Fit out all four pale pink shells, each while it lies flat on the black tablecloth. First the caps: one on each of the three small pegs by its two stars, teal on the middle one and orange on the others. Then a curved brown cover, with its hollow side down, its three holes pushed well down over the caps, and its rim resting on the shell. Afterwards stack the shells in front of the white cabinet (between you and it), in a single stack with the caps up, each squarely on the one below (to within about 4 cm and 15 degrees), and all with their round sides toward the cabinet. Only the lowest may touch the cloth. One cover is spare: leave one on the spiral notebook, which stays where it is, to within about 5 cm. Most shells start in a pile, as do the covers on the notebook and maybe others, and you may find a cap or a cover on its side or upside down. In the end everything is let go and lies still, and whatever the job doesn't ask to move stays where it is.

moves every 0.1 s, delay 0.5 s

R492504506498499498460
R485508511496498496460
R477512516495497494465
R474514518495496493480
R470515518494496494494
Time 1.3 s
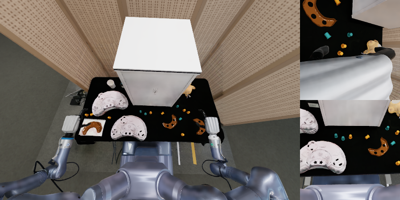C568 R593665275465577554502443582097e611605198 L389663276533582546487456589094e373594196

R481510511496497496500
R481511510496496495500
R477517513495496491500
R469519515494495492500
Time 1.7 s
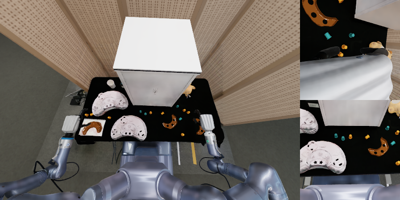C568 R587669280471582549495448585039e611604202 L389663276533582546487456589094e373594196

R481510509496497496500
R482511509497496495500
R478517512495495490500
R473518511495495491500
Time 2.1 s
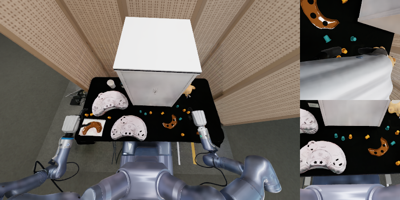C568 R579674286478588542485455588035e609604208 L389663276533582546487456589094e373594196

R473518510495495491500
R472521510495494488500
R476515508496495491500
R477517506496496491500
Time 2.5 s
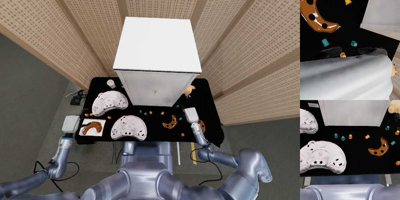C568 R571680291486593535475463589035e606606215 L389663276533582546487456589094e373594196

R476521507495495487500
R478516504496496492500
R480515504497496490500
R479521504496496484500
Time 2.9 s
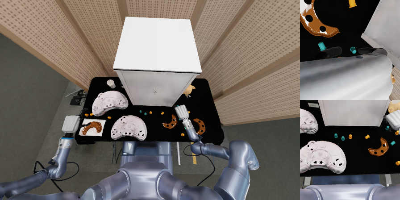C568 R560688295499596528463474589035e600608224 L389663276533582546487456589094e373594196

R472524502496495484500
R474523501496496484500
R477522499497497483500
R479520498498498485500
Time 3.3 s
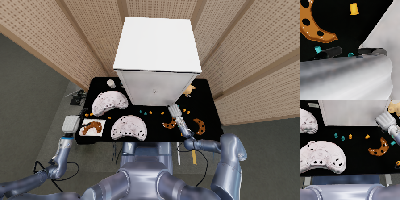C568 R553694298514596523455486588035e593611231 L389663276533582546487456589094e373594196

R486513498499499491500
R490510498500499492500
R492510499500500490500
R489512496499499491500
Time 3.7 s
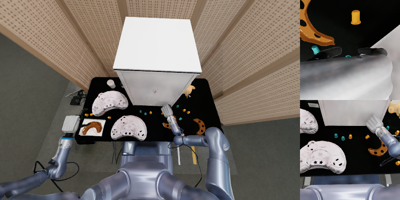C568 R544703299537591520447503585035e581615238 L389663276533582546487456589094e373594196

R492508498500500493500
R496507498500500495500
R496507498500500497500
R497507499500500496500
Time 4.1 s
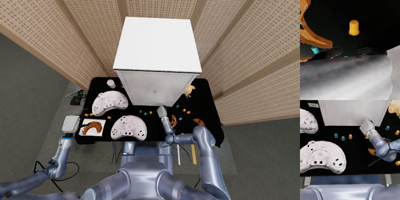C568 R539709298552583520447513584035e570620241 L389663276533582546487456589094e373594196

R497507498500500496500
R497507498501500497500
R498504499
R498502499
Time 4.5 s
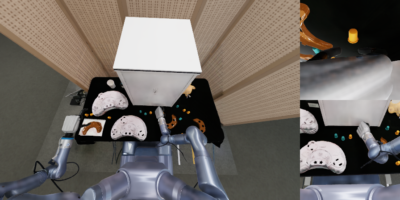C568 R536713297559578519448519584035e563624241 L389663276533582546487456589094e373594196

R499500501
hold
hold
hold
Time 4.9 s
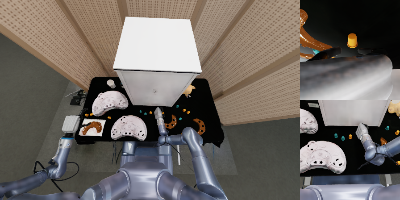C568 R535715297563575520449520584035e559627240 L389663276533582546487456589094e373594196

hold
R500504499499501500500
R500507499
R500508499
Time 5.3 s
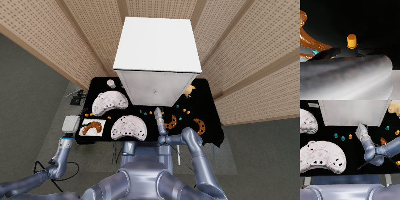C568 R535715297563575520449520584035e559628240 L389663276533582546487456589094e373594196

R500508499
R501505499
R500505499
R501507500
R501506499
R501505499
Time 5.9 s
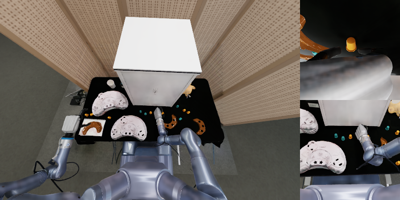C568 R535718297564575519450521584035e557629239 L389663276533582546487456589094e373594196

R500507499
R500506499
R500503499
hold
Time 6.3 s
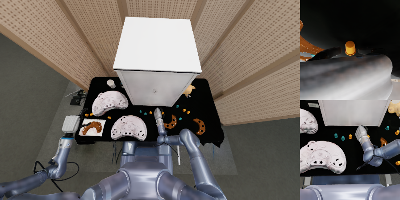C568 R535720297564575519450521584035e557630238 L389663276533582546487456589094e373594196

hold
hold
R501500499500501500466
R501500499500501500466
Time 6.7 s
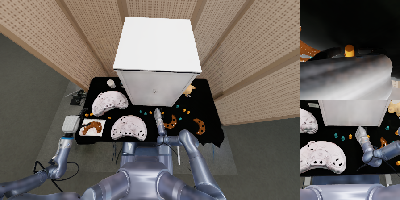C568 R535722297564575519450521584035e556632237 L389663276533582546487456589094e373594196

R501500500500500500488
R501500500500500500488
R501500500500500500488
R500495500500500504490
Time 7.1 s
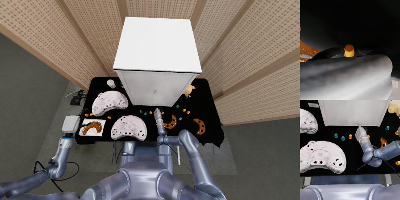C568 R535722297564575519450521584026e556632237 L389663276533582546487456589094e373594196

R499489500500499507490
R499488500501498512490
R498491498501497517490
R498492496499497517490
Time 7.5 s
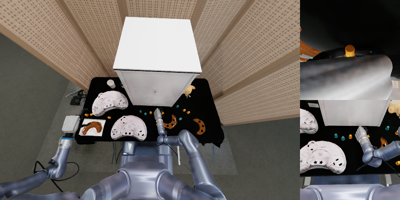C568 R535722297564575519450521584016e556631237 L389663276533582546487456589094e373594196

R496493495498497517490
R493493494497498517490
R493494493496499516490
R491494492496499517490
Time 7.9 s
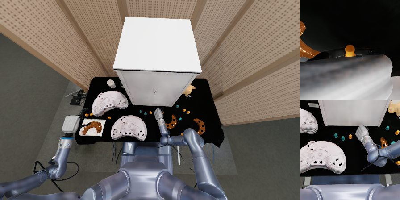C568 R533719296551584520446513583016e563628238 L389663276533582546487456589094e373594196

R491494492495499517490
R490495491494500516490
R490496492493500516490
R488496491492501516490
